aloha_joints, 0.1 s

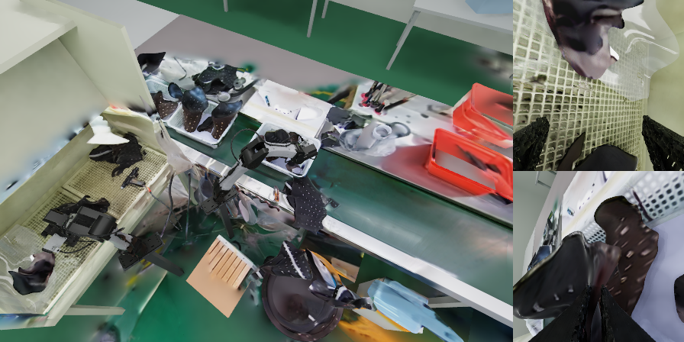R joints -107 130 101 -47 -57 -9, -3 -726 159, 76 -38 -52, -61 -18 -77, 12. L joints 37 84 39 -2 -26 -87, 248 507 149, 23 72 -66, 62 41 67, 93. Camera -562 -57 1315, 40 -31 -86, -61 -80 0
[0.647, 1.462, 0.685, -0.034, -0.458, -1.519, 0.99, -1.870, 2.268, 1.769, -0.823, -1.002, -0.162, 0.12]

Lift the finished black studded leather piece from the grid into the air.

[0.517, 1.485, 0.826, -0.295, -0.509, -1.445, 1.00, -1.870, 2.266, 1.781, -0.837, -1.011, -0.174, 0.00]
